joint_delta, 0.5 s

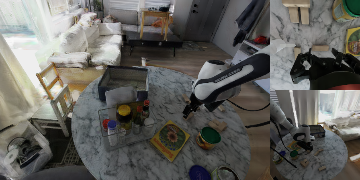R joints -17 30 -1 -121 1 151 -19, 547 -181 26, 0 0 -100, 0 100 0, 89. Camera 361 420 600, 59 -51 -63, -61 -79 7

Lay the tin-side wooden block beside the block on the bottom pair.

R504509495506499503503499
